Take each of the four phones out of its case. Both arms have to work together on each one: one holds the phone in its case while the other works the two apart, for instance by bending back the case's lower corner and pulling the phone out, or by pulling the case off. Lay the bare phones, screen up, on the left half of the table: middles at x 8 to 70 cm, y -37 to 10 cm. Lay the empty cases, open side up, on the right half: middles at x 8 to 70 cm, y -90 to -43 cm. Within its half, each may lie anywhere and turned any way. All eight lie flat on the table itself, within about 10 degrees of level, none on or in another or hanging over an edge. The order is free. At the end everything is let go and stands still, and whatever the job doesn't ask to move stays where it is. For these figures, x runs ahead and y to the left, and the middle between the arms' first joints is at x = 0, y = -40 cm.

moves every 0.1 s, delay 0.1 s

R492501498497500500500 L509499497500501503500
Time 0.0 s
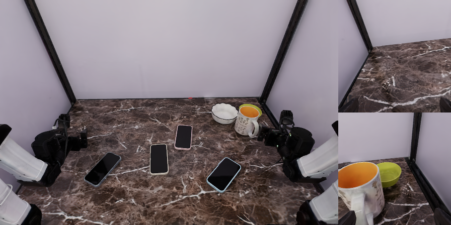C540 R605631390514516598599502486094 L397635391494519598599513504094

R484503495494500501500 L517499494501501506500
R471504492489499501500 L530497489502502510491
R464503490487500502500 L539495485503503514491
R464507489484502502500 L538491485505502516494
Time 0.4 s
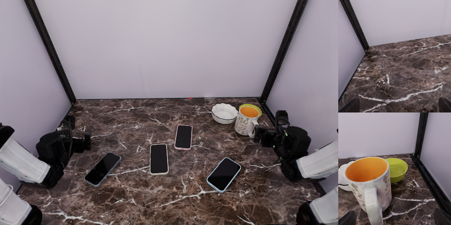C540 R596632388509523597600501490094 L406637388497521598598518499086

R466511491482504502500 L535487486507500516493
R467514492480506502500 L532486486507498517494
R467515491479506501500 L533488485507498517500
R480512492484507501500 L519489489506497513500
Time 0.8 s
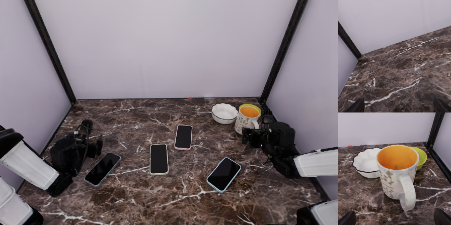C540 R584633386506536593600501493094 L418635384500517598595531494080

R480510493485507500500 L519489491506496513493
R478509493485507500500 L522487491506496513493
R466506495484505501500 L535486488507498515495
R475505497488505501500 L529485493506499511500
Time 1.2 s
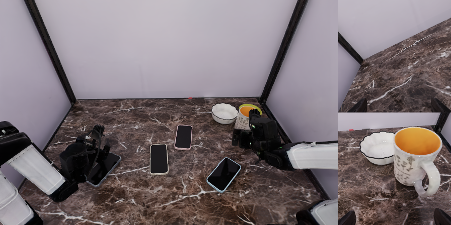C540 R574636385507550587600500492094 L427635380500516599589545493074

R477509496486506500500 L526484494507498511493
R476511496485506499500 L525485493507497511493
R465509498483505500500 L536486489506499514500
R474505498488504500500 L530487492505500510500
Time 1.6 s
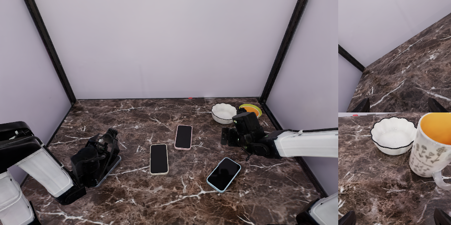C540 R563638385506561579600500492094 L437634377501512599583556492068

R476506498488505499500 L528486492505499510494
R475508498487505499500 L528489492505498512494
R464507502485504499500 L538491488505499515495
R473504500489503499500 L531492490504500512500
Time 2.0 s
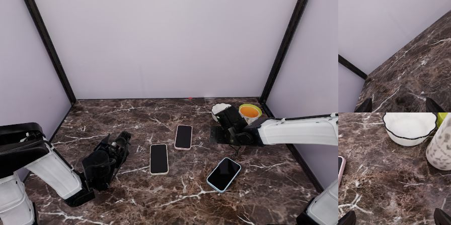C540 R553639386507571571600500491094 L447632373503508600576565492062

R474505499488503499500 L528491490504499512493
R472507499486502500500 L528489490504498512494
R461507504484502500500 L539490487504500514500
R469506500488501500500 L533492489503501511500
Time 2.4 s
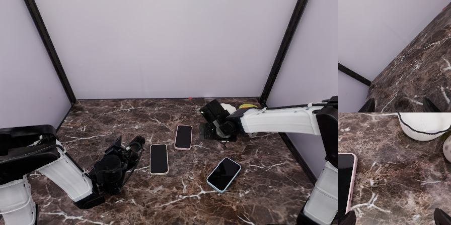C540 R543640389507577563599499489094 L458630370504506600568573493056

R472508497487501500500 L530494489503500513493
R472508497486501499500 L530496489503499515493
R463506505485501500500 L541495486503501517495
R471506501488501500500 L533495488502501513500
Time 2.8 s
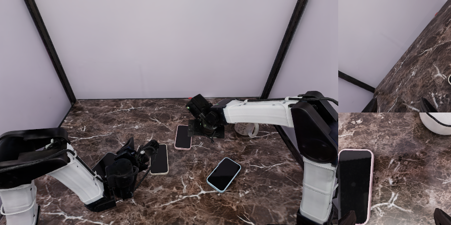C540 R532642393506584554599500489094 L468629367506503600559580494050

R474508497487500499500 L531495488502501514493
R475508496485500498500 L531497488502500516493
R465505503485500499500 L541498485502501518500
R474506499488500499500 L533499487502502515500
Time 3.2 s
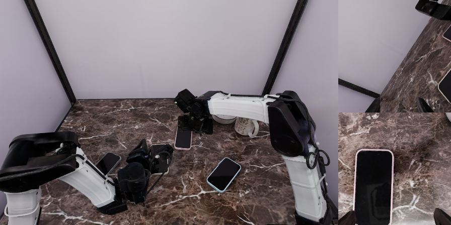C540 R522643397504589546599501489094 L479627363508501600550586495043

R483509491488500497500 L532498487502502516493
R488508488488500496500 L533498487502501517493
R482503495489501498500 L543496485503502518500
R486504494491501498500 L534497486502502515500
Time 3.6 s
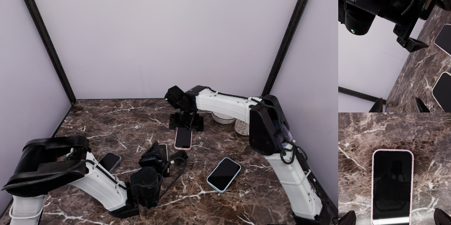C540 R514644400503592539599501490094 L489627360511500599539592495037

R496506488492500497500 L533499486502502516494
R504506484493500496500 L533499486502501517494
R503502487496500497500 L543497484502502518500
R502500490497500497500 L534499485502502515500
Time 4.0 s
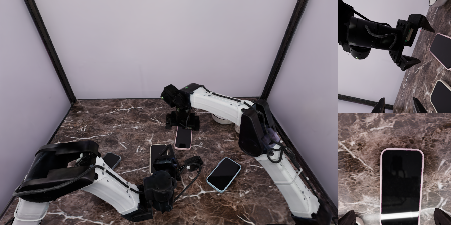C540 R511645400503594534599500490094 L500626356513499599528596497032

R501500491498500498500 L532500485502502516493
R501499492 L528501488502501516493
R500499496 L531500488502502516500
R500499498 L530499487501502515500
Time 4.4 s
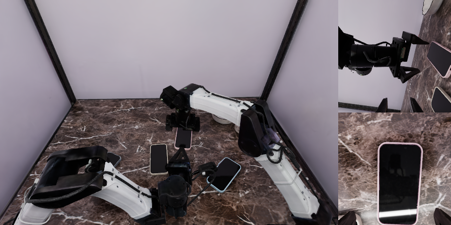C540 R511646398505595532599498490094 L510625353516499599517599498026

L523499489501502512500
R501498500 L519500490501501511500
R501498501 L516501492501501510500
R501498501 L515502492501501509500
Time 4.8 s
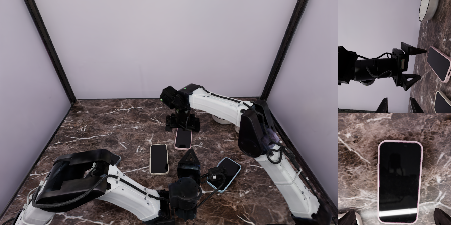C540 R511646397505595531599498490094 L516625351517499598509600499026

L515500491501501508500
L514499491501501507500
L514499491501501506500
L513499492500501506500
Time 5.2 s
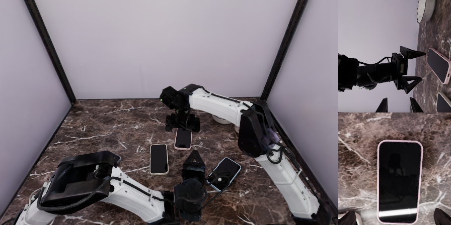C540 R511646397505595531599498490094 L520625349518500598503600500026

R500498501 L511500493500501505500
R500498501 L508500494500501505500
R500498501 L506500494500501503500
R500498501 L505501494
